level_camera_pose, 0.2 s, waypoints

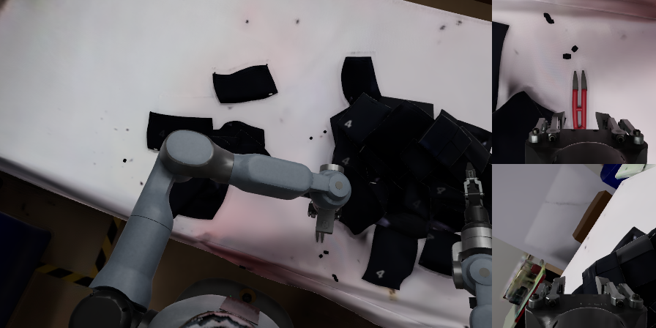R 586 926 310, 24 30 92, 43 82 -38, 45. L 239 1152 233, 13 99 -2, -98 14 17, 47. Camera 1228, 0 94 34, 100 0 0
R646732328524530592543582462045 L560788308513599498402514517047

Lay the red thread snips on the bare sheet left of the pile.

R646732328524530592543582462046 L561791308511599498402511517043
